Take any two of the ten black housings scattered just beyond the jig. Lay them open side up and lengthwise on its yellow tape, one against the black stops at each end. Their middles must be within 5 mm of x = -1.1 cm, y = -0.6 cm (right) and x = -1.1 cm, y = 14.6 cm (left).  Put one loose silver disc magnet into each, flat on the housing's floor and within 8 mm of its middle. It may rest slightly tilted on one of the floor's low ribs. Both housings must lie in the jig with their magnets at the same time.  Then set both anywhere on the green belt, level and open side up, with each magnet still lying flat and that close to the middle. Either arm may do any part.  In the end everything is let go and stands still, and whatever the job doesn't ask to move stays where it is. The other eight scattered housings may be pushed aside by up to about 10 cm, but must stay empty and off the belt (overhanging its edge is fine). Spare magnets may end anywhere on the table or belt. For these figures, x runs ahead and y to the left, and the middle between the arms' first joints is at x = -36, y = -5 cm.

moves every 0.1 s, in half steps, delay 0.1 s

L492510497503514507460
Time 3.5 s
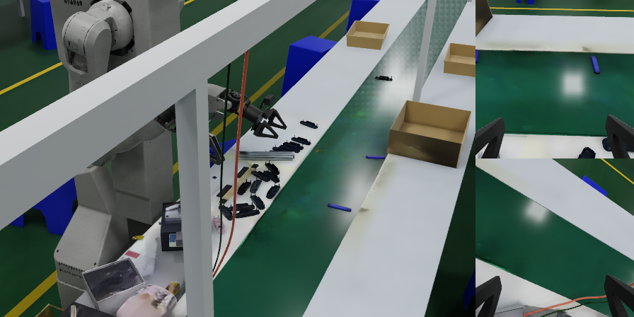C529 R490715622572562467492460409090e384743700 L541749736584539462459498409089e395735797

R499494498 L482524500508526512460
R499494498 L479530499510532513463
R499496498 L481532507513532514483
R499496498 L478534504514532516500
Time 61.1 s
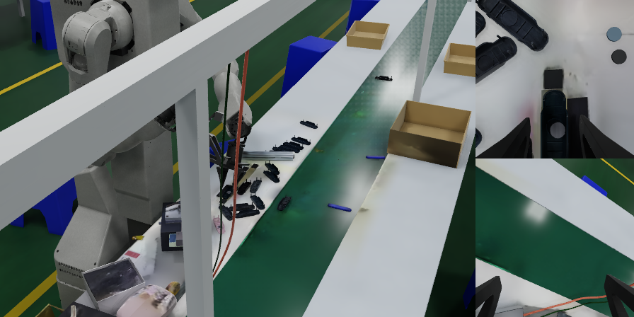C529 R490715622572562467492460409090e384743700 L492785696481588458410501543043e479722824

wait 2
L501510502
L498520501
L498524501
L496520497
L497514495
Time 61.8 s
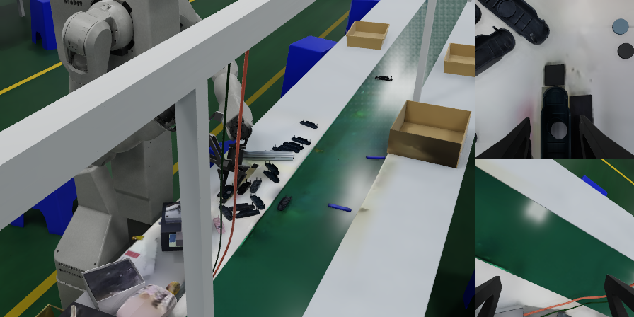C529 R490715622572562467492460409090e384743700 L492788696481589458410501543043e479723824

L497512495
L496508497500498500477
L495504498500500500477
L496502500500500500487
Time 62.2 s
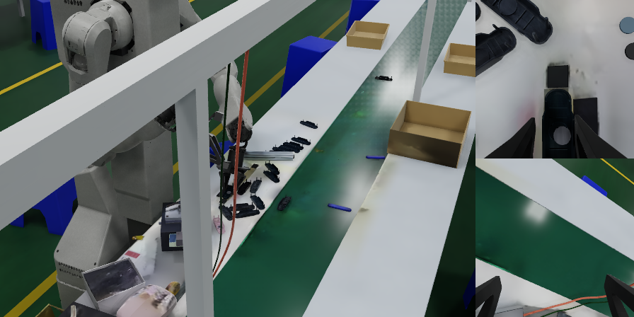C529 R490715622572562467492460409090e384743700 L493790695481588457409501542031e478724823

L496500500500500500494
L496500500500500500494
L497502499500500500494
L500482500500500500504
L501462497
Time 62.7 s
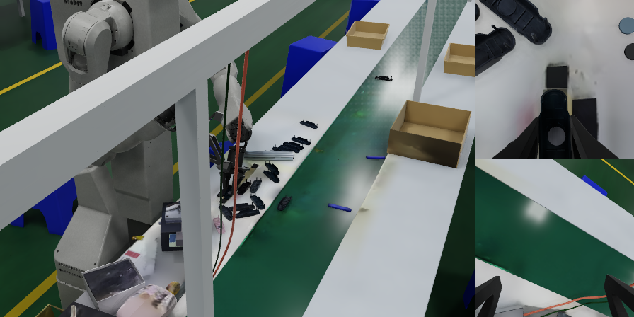C529 R490715622572562467492460409090e384743700 L492790695481588457409501542027e478723823

L528452503
L554454508
L562466506
L575482509e521490497
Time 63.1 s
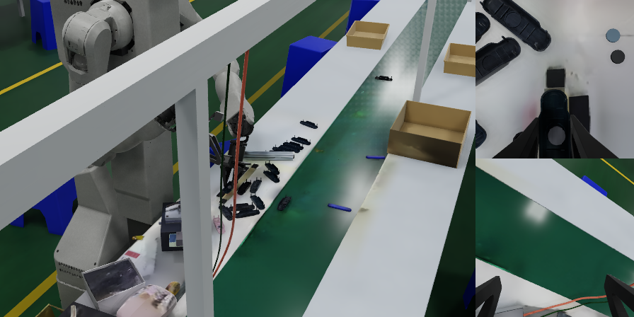C529 R490715622572562467492460409090e384743700 L497782696481588457409501542027e481722824

L573494510e516494492
L576502511
L552500507
L562490504
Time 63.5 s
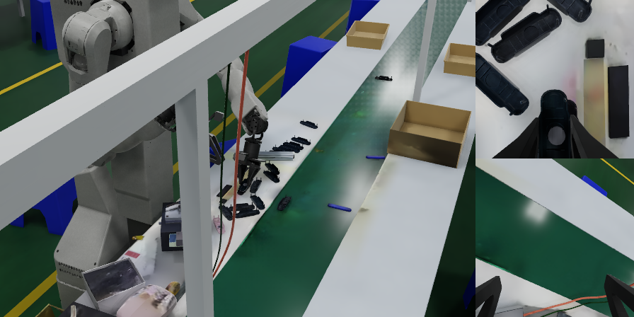C529 R490715622572562467492460409090e384743700 L510783699481589458409500542027e485720823

L570492507
L581492508
L568494508
L562490506
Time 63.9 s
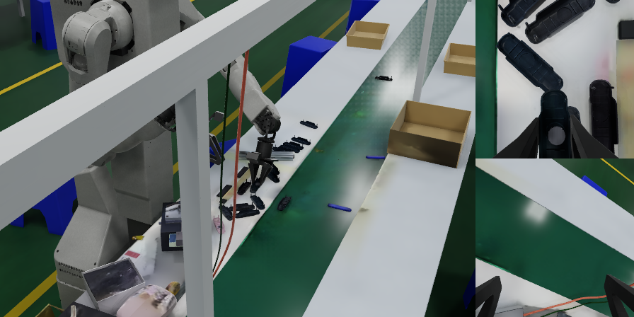C529 R490715622572562467492460409090e384743700 L522783700481589458409501542027e489718821

L565492507
L579494509
L562496506
L562490504
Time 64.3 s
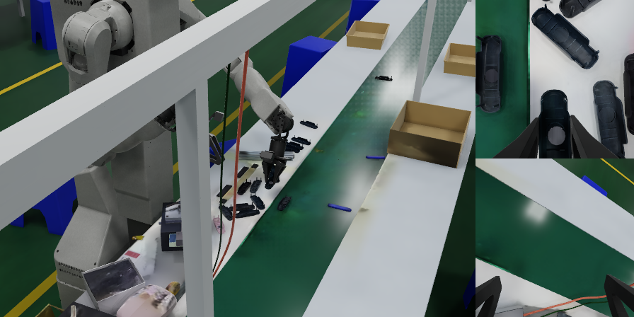C529 R490715622572562467492460409090e384743700 L532783702481589458409500542027e492717820

L566492504
L577490504
L561492503
L549496501
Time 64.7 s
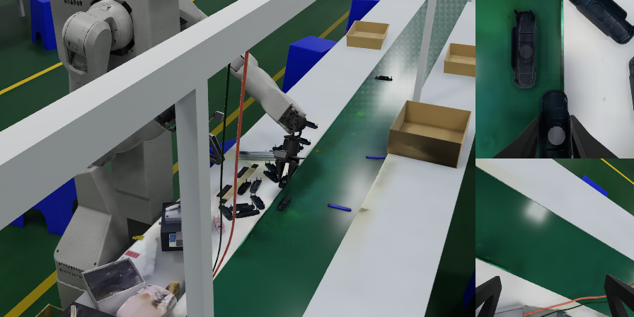C529 R490715622572562467492460409090e384743700 L545783705481589459409501542027e496715816

L542502500
L541502498
L538502500
L523498498
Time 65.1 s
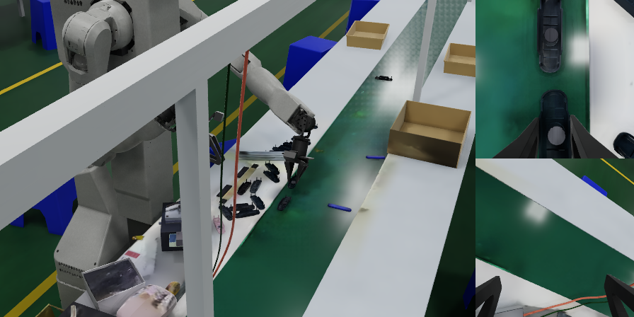C529 R490715622572562467492460409090e384743700 L551784705481589458409501542027e498715814

L507502497
L498508496
L496508497
L496508495
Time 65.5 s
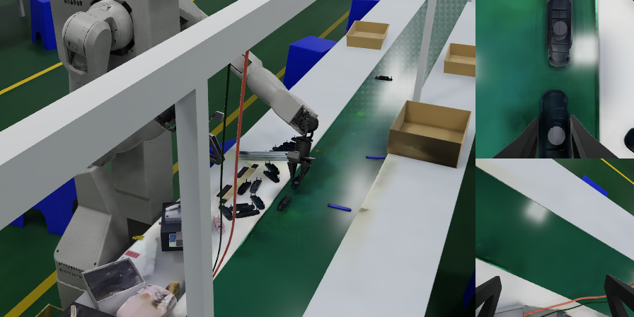C529 R490715622572562467492460409090e384743700 L553785705481589458409501542027e499715813

L495514498
L496514500
L495512498
L496508497
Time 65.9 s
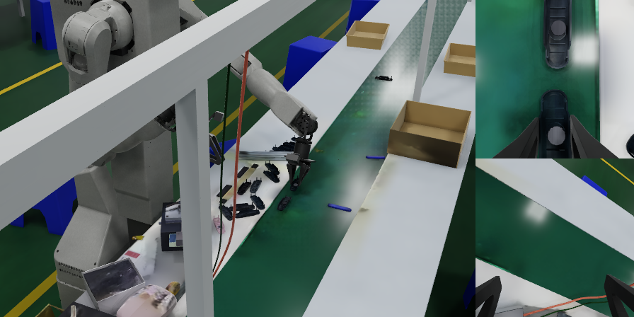C529 R490715622572562467492460409090e384743700 L552787705481589458409501542027e498715812

L499504498
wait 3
L499504498
L499508498
L499510498
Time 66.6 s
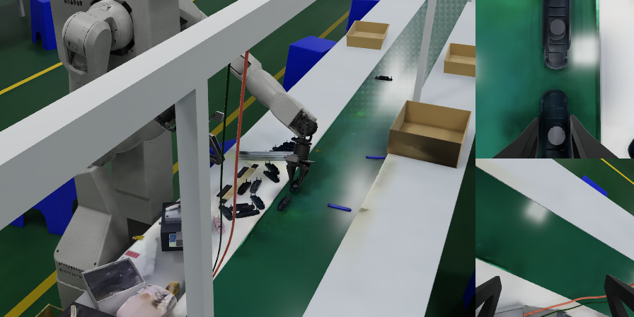C529 R490715622572562467492460409090e384743700 L552788704481588457409501542027e498716812

L497508499
L497508499
L499506498
L499506498
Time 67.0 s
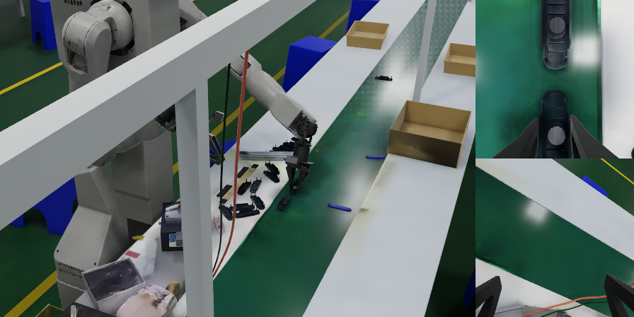C529 R490715622572562467492460409090e384743700 L552790704481588457409501542027e498716812

L499506498
L499502498501500502514
L500502500501500502512
L499500498500500500509
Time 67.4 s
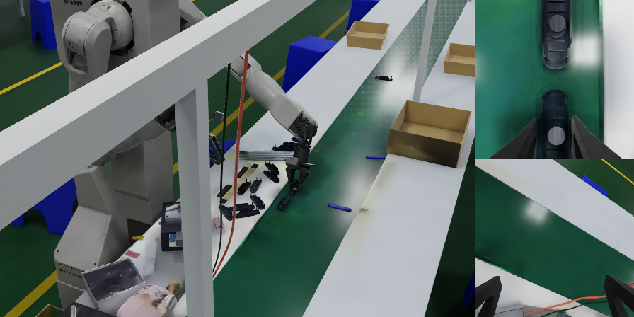C529 R490715622572562467492460409090e384743700 L552791704481589458409501542037e498717811

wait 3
L504486498
L504474498
L504450500
L504430500
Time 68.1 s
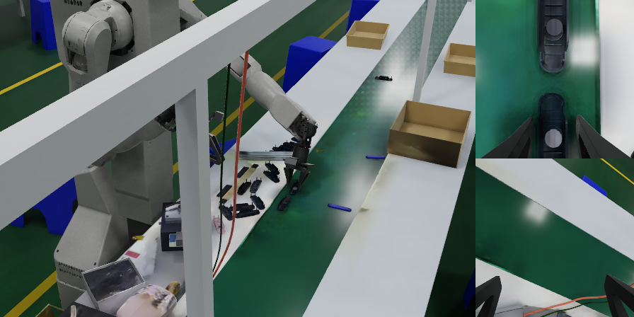C529 R490715622572562467492460409090e384743700 L550789704480589458410500543037e498716811

L511426504
L515432504
L510462502
L504486503
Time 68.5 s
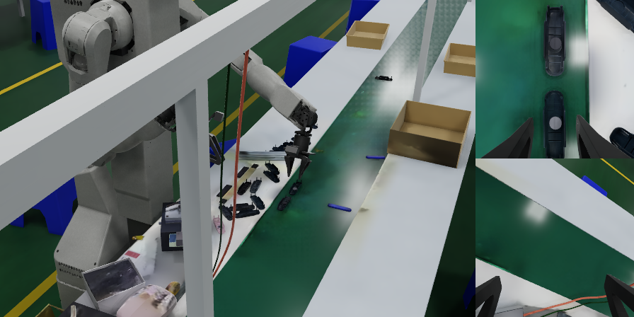C529 R490715622572562467492460409090e384743700 L551777704481589458410501543037e500713814

L501496502
hold
hold
hold
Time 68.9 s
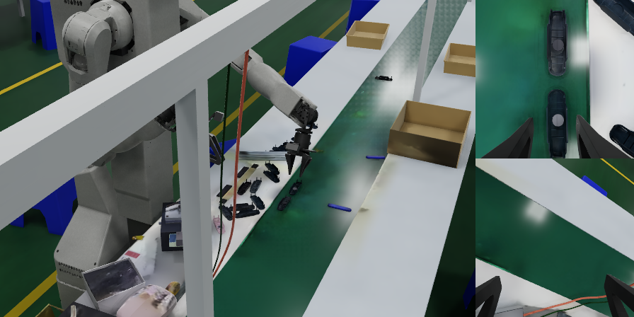C529 R490715622572562467492460409090e384743700 L552776704481589458410501543037e500713815

hold
hold
hold
hold
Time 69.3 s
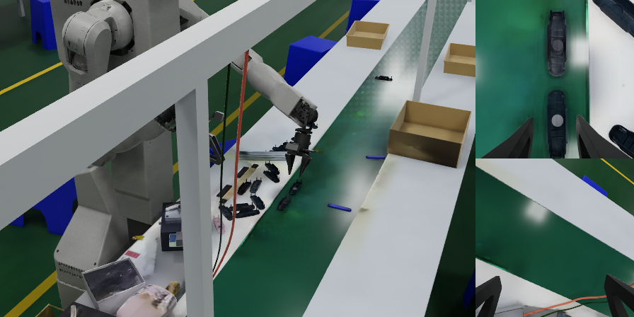C529 R490715622572562467492460409090e384743700 L551776703481588457409501543037e500713815

hold
hold
hold
hold
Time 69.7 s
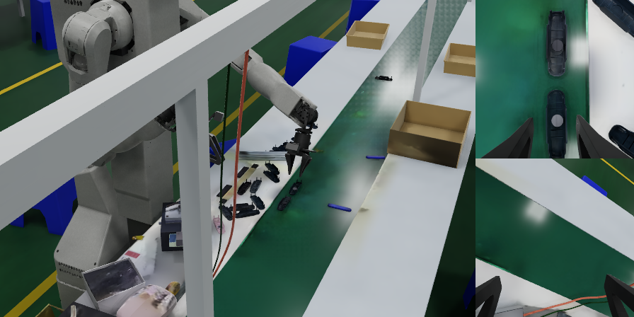C529 R490715622572562467492460409090e384743700 L551776703481588457409501543037e500713815

hold
hold
hold
hold
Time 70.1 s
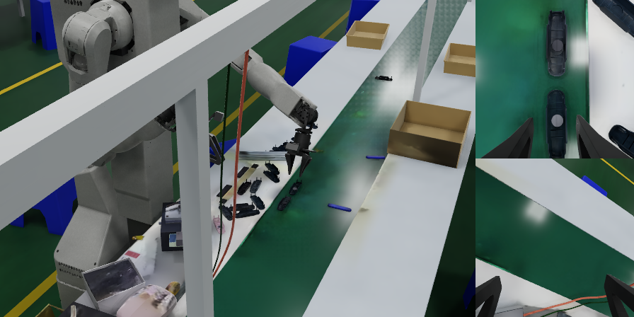C529 R490715622572562467492460409090e384743700 L551776703481588457409501543037e500713815

done
